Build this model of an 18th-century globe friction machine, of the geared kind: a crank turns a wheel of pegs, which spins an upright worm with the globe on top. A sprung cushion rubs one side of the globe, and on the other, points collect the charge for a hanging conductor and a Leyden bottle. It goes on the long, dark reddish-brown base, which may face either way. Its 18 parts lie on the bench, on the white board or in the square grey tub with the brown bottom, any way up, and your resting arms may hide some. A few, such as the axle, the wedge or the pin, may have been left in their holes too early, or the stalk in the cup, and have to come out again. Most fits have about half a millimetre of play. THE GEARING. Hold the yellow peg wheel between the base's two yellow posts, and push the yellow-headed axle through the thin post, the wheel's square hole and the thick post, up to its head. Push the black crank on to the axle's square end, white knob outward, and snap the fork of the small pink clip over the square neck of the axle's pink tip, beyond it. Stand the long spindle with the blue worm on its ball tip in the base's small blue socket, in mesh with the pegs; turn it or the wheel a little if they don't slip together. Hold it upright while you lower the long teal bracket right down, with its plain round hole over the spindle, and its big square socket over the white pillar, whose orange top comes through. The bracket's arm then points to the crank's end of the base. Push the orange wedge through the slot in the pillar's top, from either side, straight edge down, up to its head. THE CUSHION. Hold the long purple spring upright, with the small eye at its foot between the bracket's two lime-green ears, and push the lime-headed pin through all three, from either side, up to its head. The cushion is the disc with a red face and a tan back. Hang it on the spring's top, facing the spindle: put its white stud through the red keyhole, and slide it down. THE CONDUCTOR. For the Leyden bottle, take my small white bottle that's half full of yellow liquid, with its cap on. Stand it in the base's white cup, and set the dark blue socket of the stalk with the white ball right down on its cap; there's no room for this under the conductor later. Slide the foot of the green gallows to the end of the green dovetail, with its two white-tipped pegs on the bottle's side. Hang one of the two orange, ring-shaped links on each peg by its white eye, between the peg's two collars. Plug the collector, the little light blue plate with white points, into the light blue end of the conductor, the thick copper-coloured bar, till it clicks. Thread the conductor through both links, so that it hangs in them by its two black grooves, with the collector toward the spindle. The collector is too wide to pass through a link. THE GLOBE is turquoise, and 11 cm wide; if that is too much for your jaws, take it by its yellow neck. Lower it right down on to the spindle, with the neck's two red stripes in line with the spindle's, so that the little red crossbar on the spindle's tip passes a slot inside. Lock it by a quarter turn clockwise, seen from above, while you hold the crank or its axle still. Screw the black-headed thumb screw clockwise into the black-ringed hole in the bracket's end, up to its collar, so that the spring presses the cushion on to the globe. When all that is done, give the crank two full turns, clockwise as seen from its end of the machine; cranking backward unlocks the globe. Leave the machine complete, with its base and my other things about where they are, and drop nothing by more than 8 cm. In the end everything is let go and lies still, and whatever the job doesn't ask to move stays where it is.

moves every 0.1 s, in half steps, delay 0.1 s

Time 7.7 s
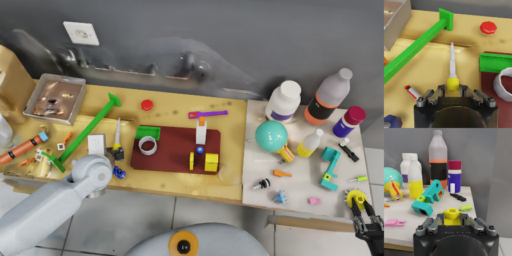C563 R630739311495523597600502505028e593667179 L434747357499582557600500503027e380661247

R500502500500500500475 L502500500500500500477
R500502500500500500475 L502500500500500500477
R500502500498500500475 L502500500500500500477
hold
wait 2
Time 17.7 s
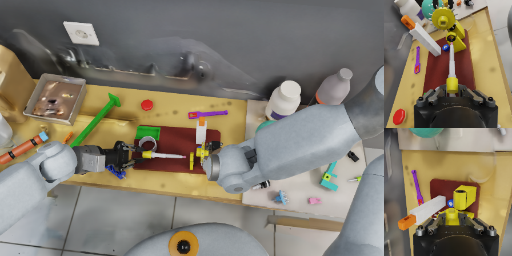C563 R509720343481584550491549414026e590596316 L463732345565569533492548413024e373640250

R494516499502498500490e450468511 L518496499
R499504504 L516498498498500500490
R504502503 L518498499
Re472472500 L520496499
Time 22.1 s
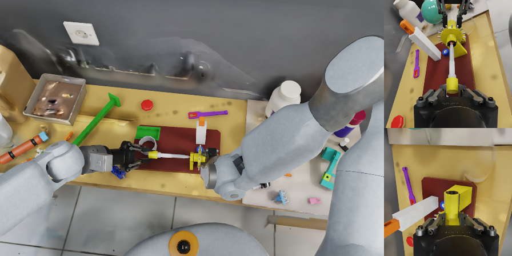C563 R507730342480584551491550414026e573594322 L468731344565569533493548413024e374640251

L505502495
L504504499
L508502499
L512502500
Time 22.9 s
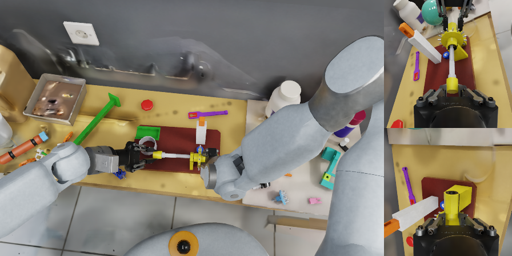C563 R507730342480584551491550414026e573594322 L472731344565569533493548413024e375641253

L516500498
L516500498
L516500498
L518500499
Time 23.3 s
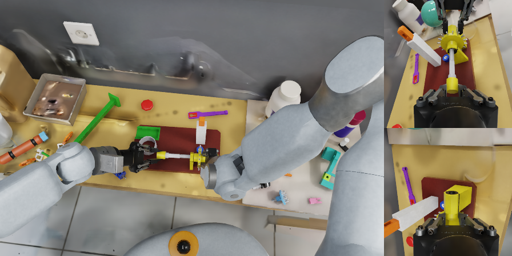C563 R507730342480584551491550414026e573594322 L475731344565569533493548413024e376642254

L512500500
L508500499
L502500500
hold
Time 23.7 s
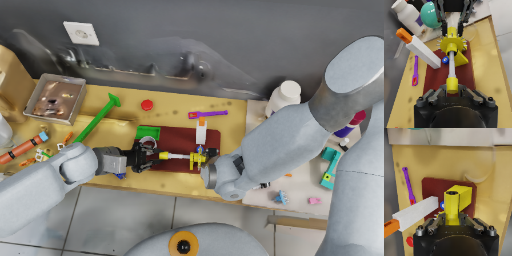C563 R507730342480584551491551414026e573594322 L477731343565569533493548413024e376642255

L506500501
L510500499
L512500500
L512500500
L518500500
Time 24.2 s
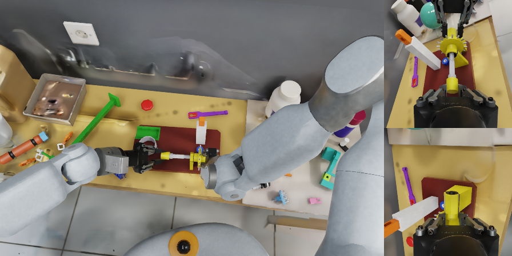C563 R507730342480584551491550414026e573594322 L478731343565569533493548413024e376642255

L522500499
L524498499
L522498499
L522498499
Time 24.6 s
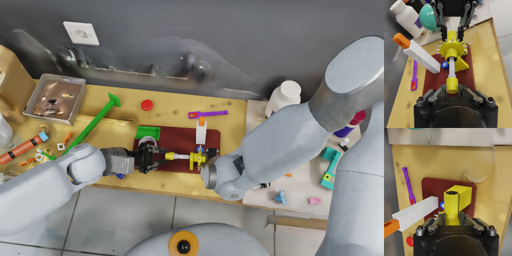C563 R507730342480584551491550414026e573594322 L482731343564569533493548413024e377643257

L520498499
L518498499
L514498500
L516498500
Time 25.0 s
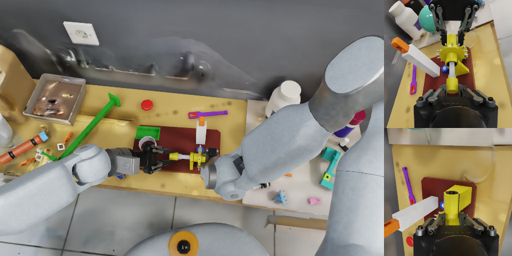C563 R507730342480584551491550414026e573594322 L485731343564569533493548413024e378644258

L518498499
L518496499
L516494498
L516494498
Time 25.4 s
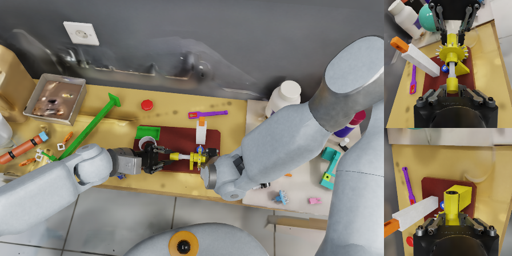C563 R507730342480584551491550414026e573594322 L485732343564570533493548412024e379644259

L516496498
L516496498
L516494498
L516494498
L516496498
L516496498
L516494498
L516494498
L516496498
L516494498
R502500502 L514498502
R501502506 L509502505500500500490
R501504504 L510504503494498501490
R500506502 L510506499490498501490
R500506498 L510504497
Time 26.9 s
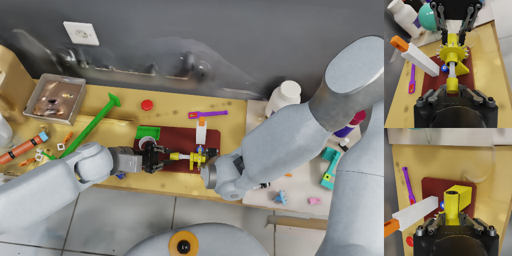C563 R507730342480584551492550414026e573594322 L486732343563571531494545411024e379644259

R501506496 L509504495
R501502494 L509500493504502499490
R501500494 L509498493510502499490
R501498496 L509496495512500498490
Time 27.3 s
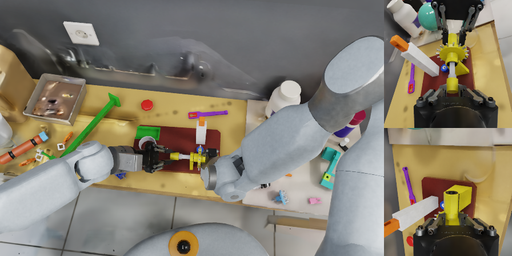C563 R507730342480583552492551414026e573595322 L486732343563571532493546412024e379644260

R500496498 L506494497512500498490
R500496502 L504496501506500499490
R501498504 L506498503
R500500502 L504500501496500499490
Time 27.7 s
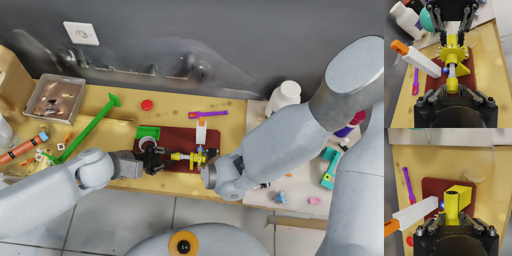C563 R507730342480584551492550414026e573594322 L486731343563568536494551414024e378644258

R500502500 L504502499490500499490
L504502501494500499490
hold
hold
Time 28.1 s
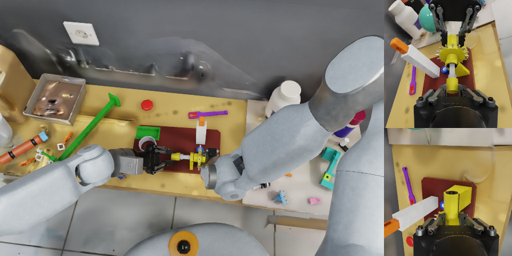C563 R507730342480584551492550414026e573594322 L486732343563570534494548412024e379644259

hold
L504500501
L506498499502500502490
L508498499
L510496497502500502490
L504498499
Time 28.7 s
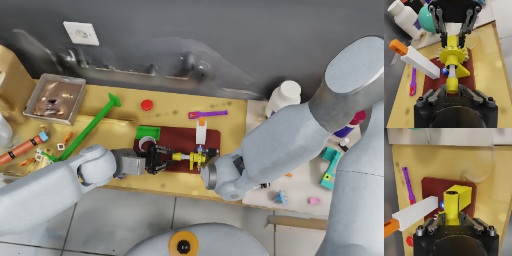C563 R507730342480584551491550414026e573594322 L488732343563570534494548413024e379644260

hold
hold
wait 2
R500500500500500500514
R500500500500500500513
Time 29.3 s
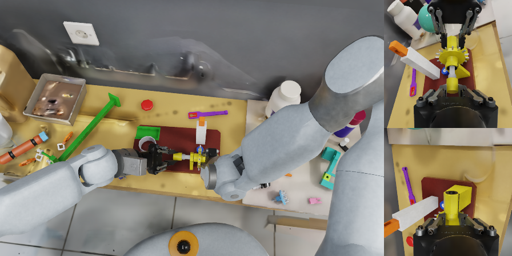C563 R507730342480584551491550414026e573594322 L488731343562570534493549413024e379644260

R500500500500500500511
hold
hold
hold
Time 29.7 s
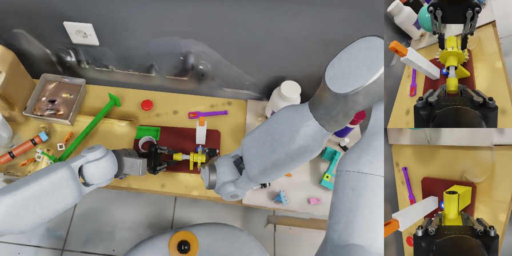C563 R507730342480584551491550414038e573594322 L488731342562570534493549413024e379644260

hold
R503492496 L502500500
R503484490 L506500499
R506468483 L508500499
R507462481 L510500499
R506462485 L508500499
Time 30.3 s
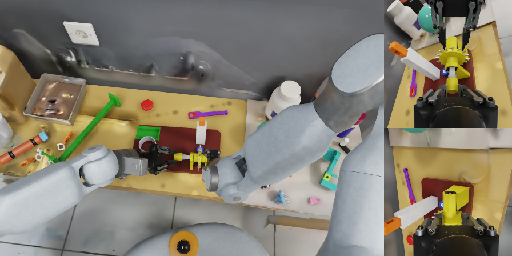C563 R508727339480584551492550414038e575592320 L489731342562570535493549413024e380644260

R503478492 L506500499
R500490500 L508500499
Re488488498 L512500500
Re486488498 L516500498
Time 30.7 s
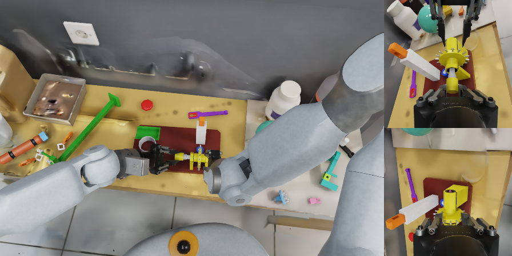C563 R509723338480584551491550414038e577589319 L490731342562570535493549413024e380645261

L520500499
L520500499
L518500499
L514500498
